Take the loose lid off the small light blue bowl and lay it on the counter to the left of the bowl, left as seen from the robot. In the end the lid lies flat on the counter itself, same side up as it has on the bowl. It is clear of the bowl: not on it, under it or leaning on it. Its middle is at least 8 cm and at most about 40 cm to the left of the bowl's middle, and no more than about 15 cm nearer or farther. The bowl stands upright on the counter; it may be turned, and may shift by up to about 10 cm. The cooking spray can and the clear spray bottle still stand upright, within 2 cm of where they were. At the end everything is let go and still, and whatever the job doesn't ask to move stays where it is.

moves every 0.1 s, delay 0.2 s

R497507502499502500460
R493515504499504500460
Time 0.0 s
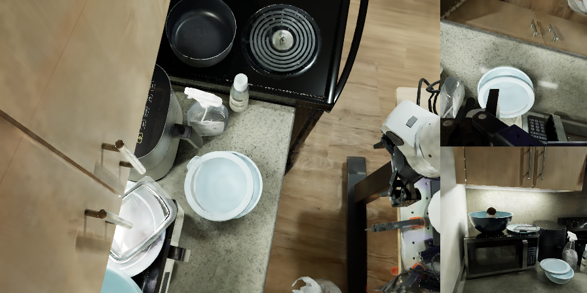C577 R575756294484599499507500400087e705710284

R487527507497509501460
R482537510496513501460
R483536511496514501460
R482538512495517501463
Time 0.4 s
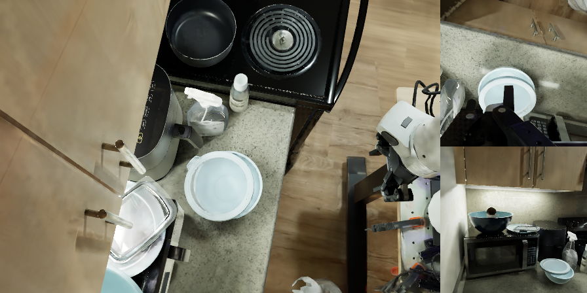C577 R574760295484599499504499400061e704710284

R481539511494519502473
R483535510494518502482
R483537511494520502491
R482538511493522502500
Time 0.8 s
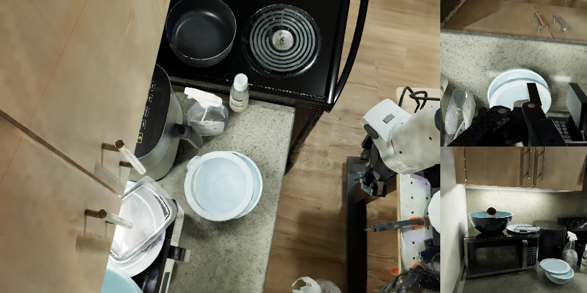C577 R569772298483598497490496401025e700707282

R485530509494518502500
R484532510494520502500
R483534511493523502500
R481539512492526502500
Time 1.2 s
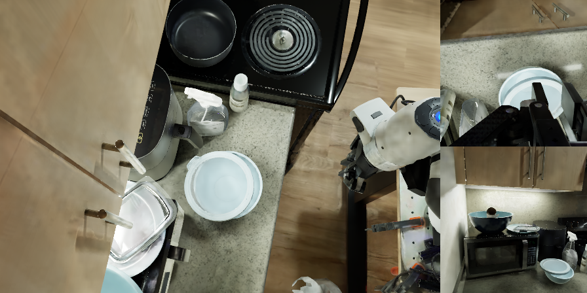C577 R564783300481598495472490404020e695704281

R480543513492527501500
R479544513492528501500
R479544513492528501500
R479544512492528501500
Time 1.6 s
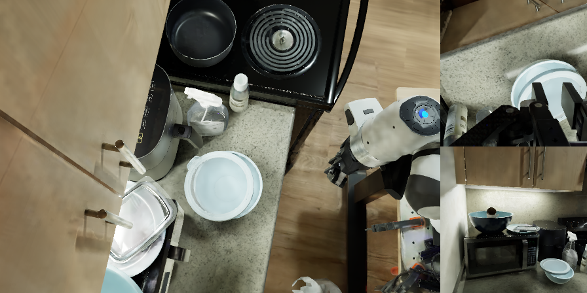C577 R559793303477597493452483414020e688700280

R479544512493528501500
R478545512493528501500
R477546512493527501500
R483534510495520500500
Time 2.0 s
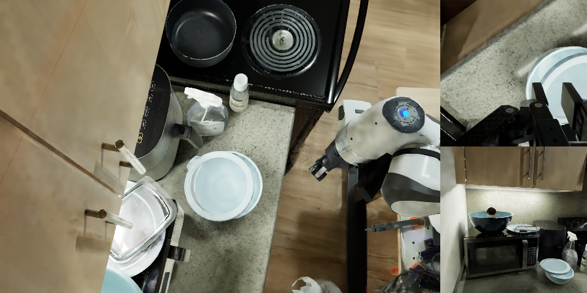C577 R553806306473596492431475432020e675695282

R482535509495519500500
R480535507494521501500
R480529505495518501500
R478534504495517501500
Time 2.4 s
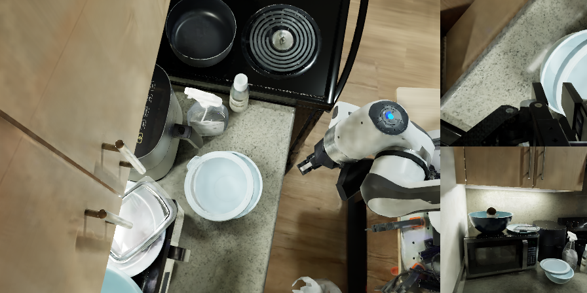C577 R549818308471595492419471449020e662693284

R474537504495518501500
R473538505495518501500
R472542506496515500500
R472541507497512500500
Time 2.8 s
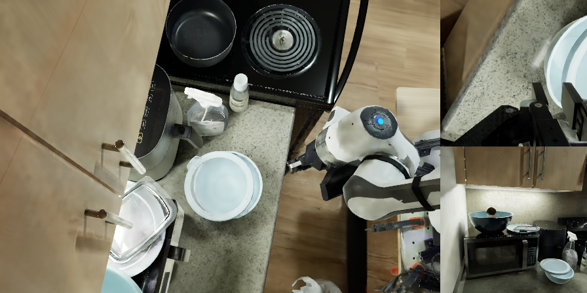C577 R545827309468594492412468466020e649693286

R473538507498509500500
R477529507499506500500
R479524507500504500500
R481519506
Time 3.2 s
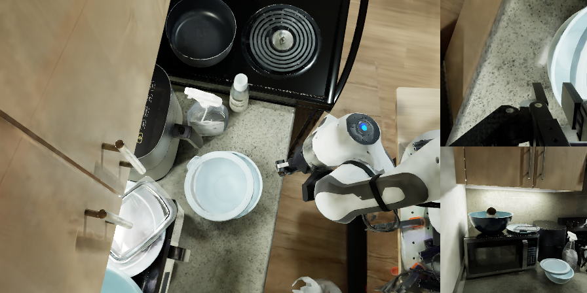C577 R540838309468594492408467479020e633695287

R483516504
R485514503
R487512503
R489509504
